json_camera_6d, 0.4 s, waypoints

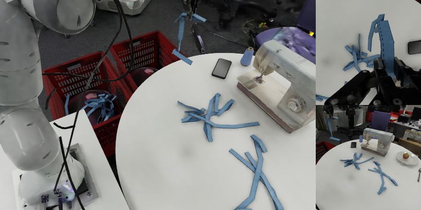R 123 -333 810, 0 63 77, 54 -65 53, 20. Camera 843, 0 -64 -77
{"arm": {"position": [0.123, -0.333, 0.810], "rotation": [-0.842, -0.415, 0.345, 0.540, -0.653, 0.531], "gripper": 0.020}}

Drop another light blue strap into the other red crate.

{"arm": {"position": [0.075, -0.398, 0.863], "rotation": [-0.873, -0.379, 0.307, 0.487, -0.723, 0.490], "gripper": 0.000}}
